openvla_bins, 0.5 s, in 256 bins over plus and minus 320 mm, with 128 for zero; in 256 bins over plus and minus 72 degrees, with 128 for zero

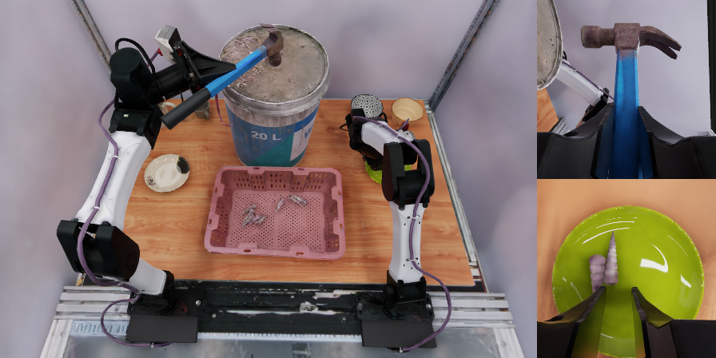R 385 -51 1119, 77 22 60, 15 85 -51, 27. L -80 -224 693, 87 -47 14, -2 -32 -95, 25. Camera 968, -2 -51 -86

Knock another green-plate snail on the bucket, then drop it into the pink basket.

128 128 128 128 128 128 76 128 128 128 128 128 128 0
